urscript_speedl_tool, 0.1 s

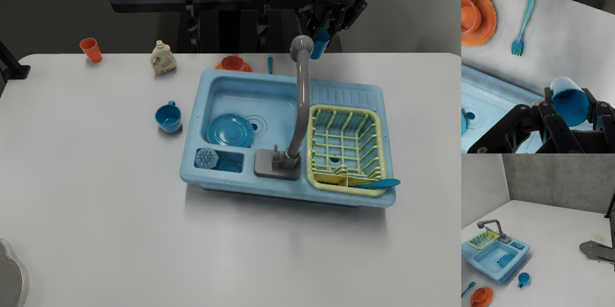R 183 445 490, -2 100 1, 96 2 29, 38. Camera 590, 0 89 46, 100 0 0

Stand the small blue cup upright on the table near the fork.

speedl(in_tool([0.028, -0.029, 0.193, 0.00, 0.00, 0.00]), a=5)
rq_move(255)
